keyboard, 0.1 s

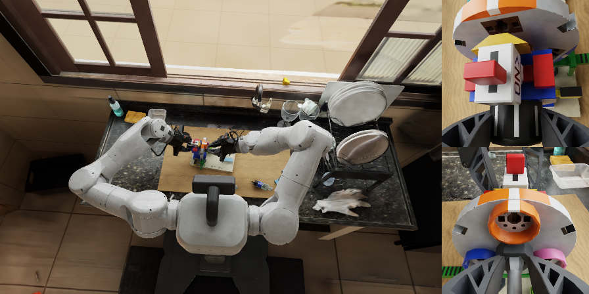R -39 1092 568, -85 50 16, 19 1 98, 20. L -139 1091 585, 51 85 14, -17 26 -95, 40. Camera 1209, 1 88 47, 100 -1 0

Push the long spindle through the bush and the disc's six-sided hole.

R> x1 L> z14
